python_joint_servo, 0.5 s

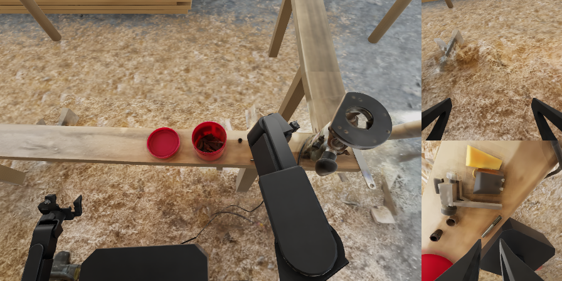R joints 72 122 -57 -68 -130 -64 64, 571 -521 62, -2 1 -100, -87 -49 1, 23. L joints -10 -9 2 99 1 1 -34, 508 277 -201, 82 10 -56, 2 -99 -14, 99. Torso joints 200. Base. Camera 322 -354 732, 41 0 -91, -4 -100 -3
right.servo_j([1.248, 2.135, -0.993, -1.192, -2.277, -1.119, 1.110])
right.gripper.move(0.023)
left.servo_j([-0.172, -0.157, 0.035, 1.726, 0.017, 0.010, -0.590])
left.gripper.move(0.099)
torso.move(0.200)
base.move(0.000, 0.000, 0.000)

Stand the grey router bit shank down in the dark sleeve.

right.servo_j([1.339, 2.134, -1.113, -1.077, -2.342, -1.251, 1.129])
